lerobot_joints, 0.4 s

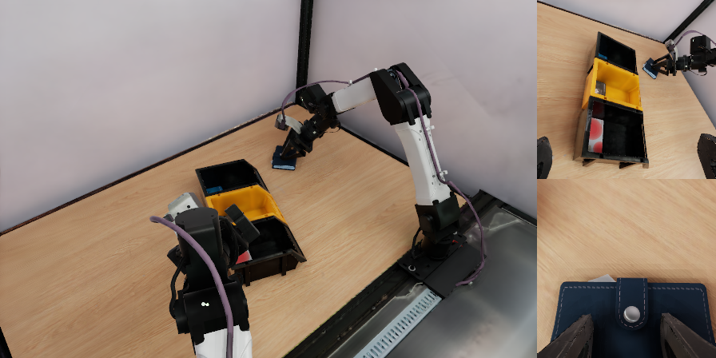R joints -8 127 87 -22 -32 -42, 515 -287 30, 47 47 -75, 68 -73 -3, 43. L joints -23 29 37 -31 14 -31, 204 169 256, 73 -57 -37, -33 -77 55, 93. Camera -245 431 796, 58 -50 -64, -65 -76 0
{"right_j1.pos": -7.7, "right_j2.pos": 127.4, "right_j3.pos": 87.4, "right_j4.pos": -22.4, "right_j5.pos": -32.2, "right_j6.pos": -42.3, "right_grip.pos": 46, "left_j1.pos": -22.9, "left_j2.pos": 28.9, "left_j3.pos": 37.3, "left_j4.pos": -30.6, "left_j5.pos": 13.5, "left_j6.pos": -31.4, "left_grip.pos": 100}

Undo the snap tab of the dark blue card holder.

{"right_j1.pos": -7.0, "right_j2.pos": 128.5, "right_j3.pos": 86.1, "right_j4.pos": -18.1, "right_j5.pos": -30.3, "right_j6.pos": -40.4, "right_grip.pos": 45, "left_j1.pos": -22.9, "left_j2.pos": 28.9, "left_j3.pos": 37.3, "left_j4.pos": -30.6, "left_j5.pos": 13.5, "left_j6.pos": -31.4, "left_grip.pos": 100}
